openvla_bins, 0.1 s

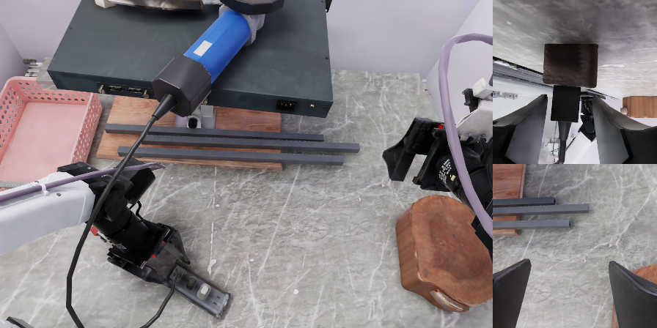R 278 -15 567, -8 -51 86, 98 10 15, 77. L -135 198 627, 37 69 62, 48 -71 51, 47. Camera 700, 6 -51 -86

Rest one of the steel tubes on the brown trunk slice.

128 128 133 126 127 117 107 118 124 125 130 123 127 137
